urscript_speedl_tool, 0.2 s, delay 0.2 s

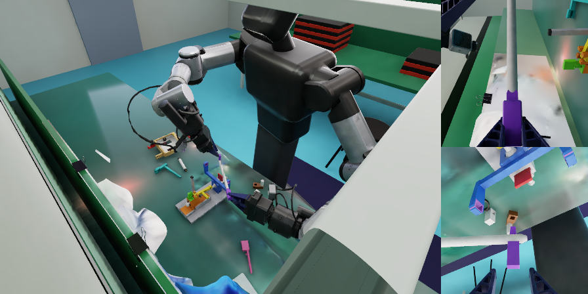R -16 621 684, 42 90 9, -18 -2 98, 30. L 34 668 512, -83 0 56, 0 100 0, 16. Camera 871, 0 65 76, 100 0 0

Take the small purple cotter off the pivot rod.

speedl(in_tool([-0.002, 0.003, 0.030, 0.00, 0.00, 0.00]), a=5) # right
rq_move(181) # right
speedl(in_tool([0.000, 0.000, 0.000, 0.00, 0.00, 0.00]), a=5) # left
rq_move(255) # left
